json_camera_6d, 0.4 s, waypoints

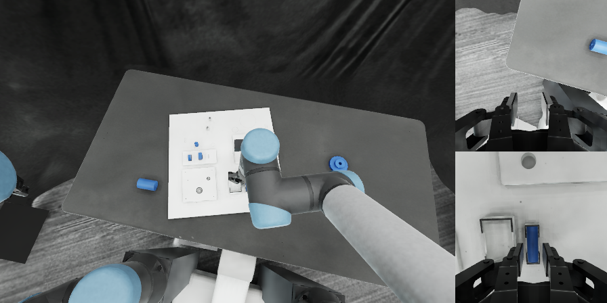R 67 96 725, 0 38 92, 100 -5 2, 23. L -468 86 494, 0 38 93, 100 -8 4, 29. Camera 758, 0 -37 -93
{"right": {"position": [0.067, 0.096, 0.725], "rotation": [-0.054, -0.923, 0.380, 0.999, -0.050, 0.019], "gripper": 0.023}, "left": {"position": [-0.468, 0.086, 0.494], "rotation": [-0.089, -0.923, 0.375, 0.996, -0.081, 0.036], "gripper": 0.029}}

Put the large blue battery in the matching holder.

{"right": {"position": [0.048, 0.081, 0.692], "rotation": [0.326, -0.876, 0.354, 0.945, 0.304, -0.119], "gripper": 0.023}, "left": {"position": [-0.469, 0.086, 0.494], "rotation": [-0.089, -0.922, 0.377, 0.996, -0.082, 0.037], "gripper": 0.029}}
